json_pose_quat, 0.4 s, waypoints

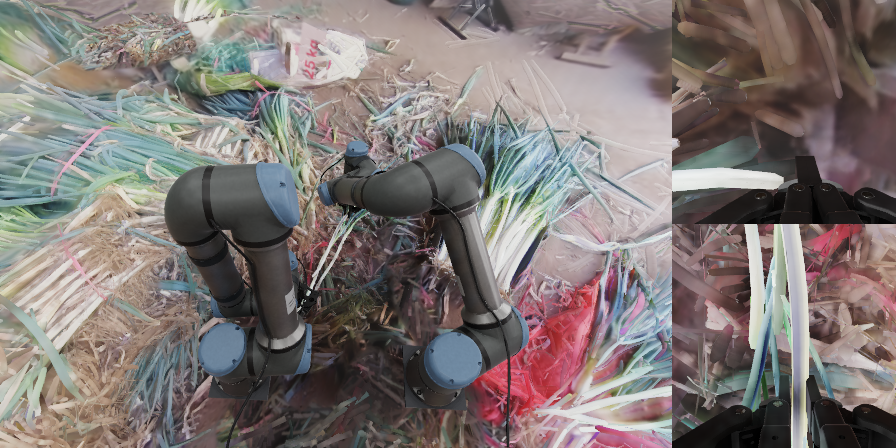R 613 -14 101, -18 8 -98, 46 89 -1, 12. L 190 160 82, -18 0 -98, -89 42 16, 1. Camera -196 -19 1244, 55 4 -83, 5 -100 -1
{"right": {"position": [0.613, -0.014, 0.101], "rotation": [0.098, -0.235, -0.967, -0.019], "gripper": 0.012}, "left": {"position": [0.190, 0.160, 0.082], "rotation": [0.077, 0.536, -0.839, -0.049], "gripper": 0.001}}

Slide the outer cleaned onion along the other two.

{"right": {"position": [0.613, -0.014, 0.108], "rotation": [0.096, -0.239, -0.966, -0.025], "gripper": 0.000}, "left": {"position": [0.196, 0.157, 0.083], "rotation": [0.076, 0.536, -0.840, -0.048], "gripper": 0.000}}
